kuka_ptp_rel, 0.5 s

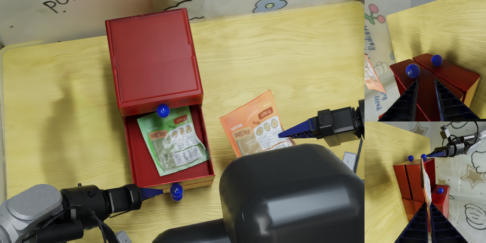R joints -30 -97 61 -115 6 -45 -122, 250 -153 229, 2 91 -41, 11 40 91, 7. L joints -34 90 -78 -121 -24 -23 123, 201 139 120, 1 -79 -61, 1 61 -79, 32. Camera 48 109 1266, 26 -6 -96, -21 -98 0

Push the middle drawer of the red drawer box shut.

R: GRIP(0.2)
L: PTP_REL {A1 -6.66, A2 -5.62, A3 1.47, A4 9.28, A5 -1.87, A6 -2.60, A7 -7.65}
L: GRIP(30.4)
